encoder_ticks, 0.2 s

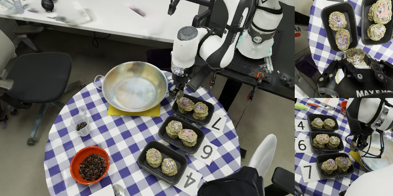R joints -24 26 -4 -138 4 164 70, 423 -232 152, -1 1 -100, 98 -19 -1, 55. Camera 1042 -60 958, -53 -28 -80, -47 88 0
1771,2349,2005,481,2093,3911,2845,55

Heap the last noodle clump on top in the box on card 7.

1796,2298,2022,371,2063,3979,2812,16
